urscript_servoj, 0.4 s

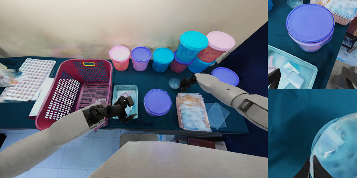R joints -44 -47 76 52 49 40 21, 616 -406 47, 17 28 -94, 50 80 33, 4. L joints -5 63 -35 -139 35 39 10, 308 74 342, 30 -68 -67, -91 -41 1, 90. Torso joints -94. Base. Head 0 63. Camera 160 59 893, 44 0 -90, 0 -100 0
servoj([-0.7657, -0.8232, 1.3300, 0.9093, 0.8631, 0.7024, 0.3696]) # right
rq_move(243) # right
servoj([-0.0952, 1.1037, -0.6182, -2.4322, 0.6164, 0.6827, 0.1742]) # left
rq_move(1) # left
set_torso([-0.094])
set_base([0.000, 0.000, 0.0000])
set_head([0.0005, 1.1033])

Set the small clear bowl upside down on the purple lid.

servoj([-0.7670, -0.9118, 1.2932, 1.1681, 0.6795, 0.4237, 0.8389]) # right
rq_move(255) # right
rq_move(0) # left
set_base([0.000, 0.000, 0.0001])
